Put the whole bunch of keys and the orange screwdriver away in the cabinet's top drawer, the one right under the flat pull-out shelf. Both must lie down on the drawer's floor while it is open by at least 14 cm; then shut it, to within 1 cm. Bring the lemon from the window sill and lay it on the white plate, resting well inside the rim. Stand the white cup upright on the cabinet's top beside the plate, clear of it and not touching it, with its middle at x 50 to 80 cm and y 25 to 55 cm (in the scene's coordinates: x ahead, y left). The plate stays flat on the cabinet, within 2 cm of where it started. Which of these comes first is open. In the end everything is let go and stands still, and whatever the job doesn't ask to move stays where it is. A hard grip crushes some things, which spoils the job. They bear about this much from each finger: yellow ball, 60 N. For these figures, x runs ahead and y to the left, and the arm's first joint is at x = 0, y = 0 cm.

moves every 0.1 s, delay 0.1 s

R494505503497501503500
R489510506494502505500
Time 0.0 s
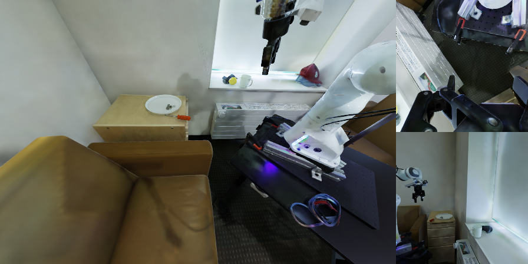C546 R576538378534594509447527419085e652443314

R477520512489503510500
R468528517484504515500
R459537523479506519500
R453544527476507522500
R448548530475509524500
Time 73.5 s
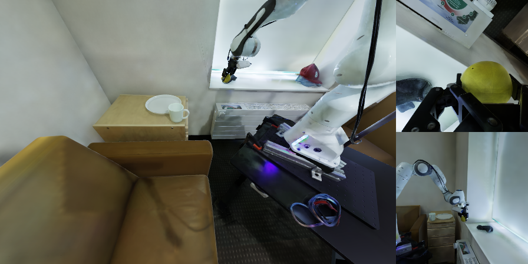C546 R557592487484597517422498438065e610462393

R445492433501503498490
R442494438501503499490
R439495443502503499490
R437496448502504500490
R435498453503504500490
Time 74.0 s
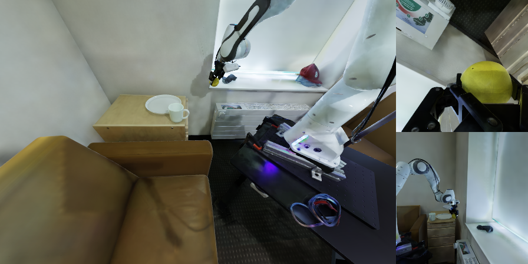C546 R530592464484597518422499437065e598459383

R432500459503504500490
R428503466503503501490
R423506472503503501490
R421509476503503501490
R420511478503503500490
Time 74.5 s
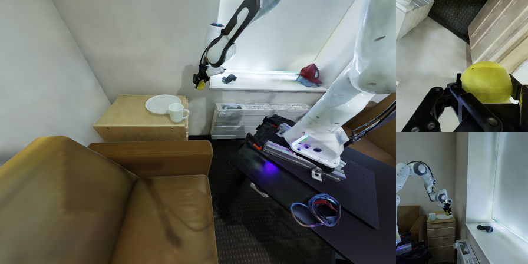C546 R500592447481596520423498436065e585463376

R420511478503503499490
R418511478503503499490
R417510479504504499490
R416511480504504499490
R415513481504503499490
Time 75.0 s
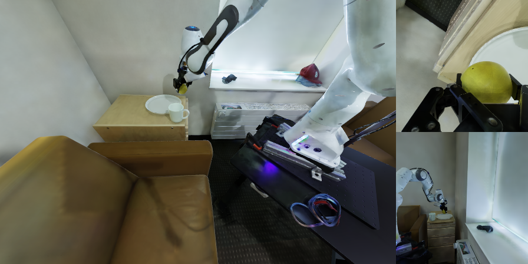C546 R469595435479595522423498436065e571476372

R423523488504503499490
R430533495504503500490
R450543507504503499490
R467550516503503499490
R480545518503503499490
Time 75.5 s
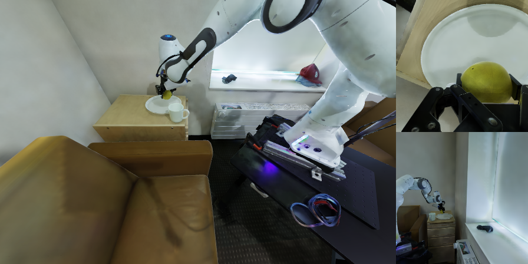C546 R447606430479595523423499436065e560496369

R487536516503503499490
R491526511502503500490
R494518507501503499490
R496509504
R497503503
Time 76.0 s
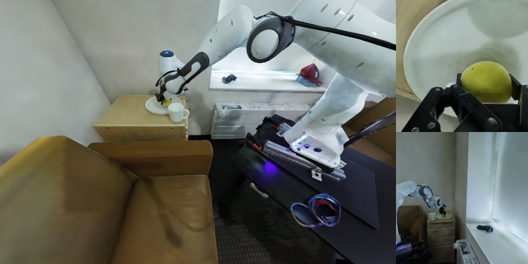C546 R444617433479594525423499437065e557511371

R499501502
hold
hold
hold
hold
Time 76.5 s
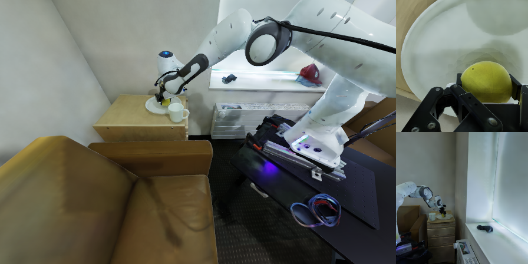C546 R443617434479595525422499437065e557513371

hold
hold
hold
hold
hold
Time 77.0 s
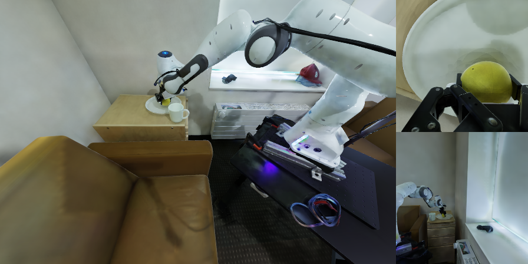C546 R444618434480595526421501438065e557514371

hold
hold
hold
R500501499500500500521
R500501499500500500521
R500501499500500500521
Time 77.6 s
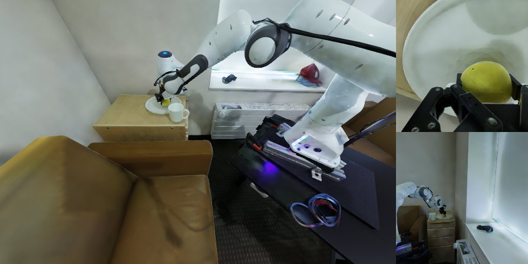C546 R444618434481595526421501439071e557514371

R500500499500500501515
R499498499500499501506
R499497499
R500488498
R501479497
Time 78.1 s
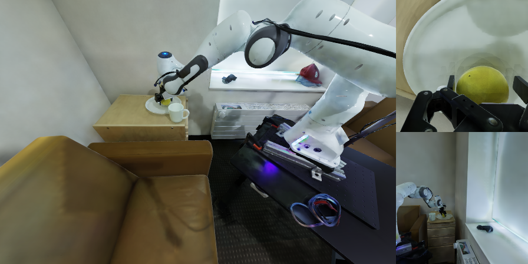C546 R444618434481595526421501439085e557513370

R503464494
R507451492
R516443488
R525440484
R541444479
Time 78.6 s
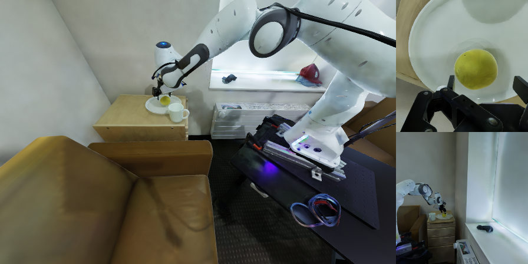C546 R443604433479594527421500439085e558502369

R554448474
R560457473
R561463472
R552472474
R543479477
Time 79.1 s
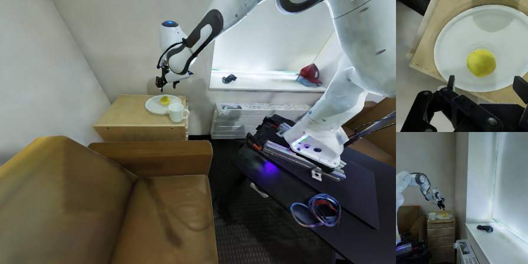C546 R455589429479594526421499439085e564481365

R530487482
R520492487
R513495491
R508496493
R506496494
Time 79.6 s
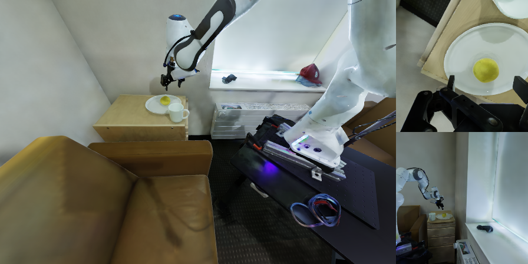C546 R462586425480595525421500439085e569471363

R504496495
R503497496
R502498498
hold
hold
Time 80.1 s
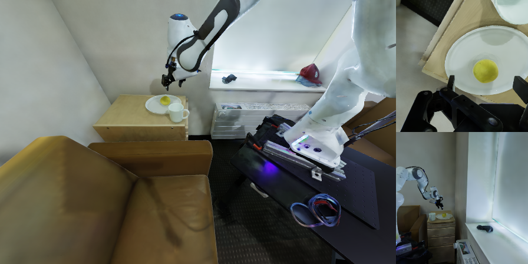C546 R464585423480594526422501438085e570469362

hold
R498501501
R498501501
R498501501
R498501501
R498501501
R498501501
R498501501
R498501501
R498501501
R498501501
R498501501
R498501501
R498501501
R498501501
R498501501
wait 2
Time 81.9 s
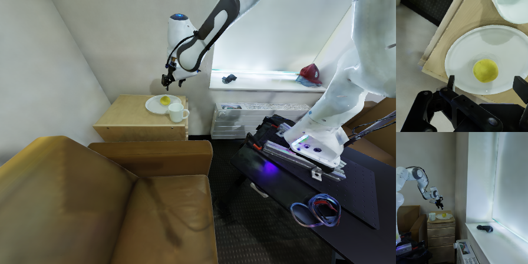C546 R464585424480594526422500438085e570470362

done
